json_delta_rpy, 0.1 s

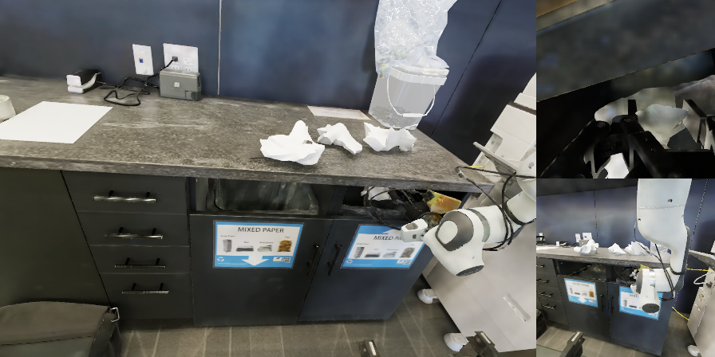R 738 -217 -116, 99 11 6, 12 -94 -31, 47. Camera 28 382 368, 82 -15 -55, -10 -99 13

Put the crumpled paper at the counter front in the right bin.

{"arm": {"position": {"x": -0.9, "y": -0.4, "z": 1.3}, "rotation": {"roll": 0.2, "pitch": 0.0, "yaw": 0.1}, "grip": 0.10}}
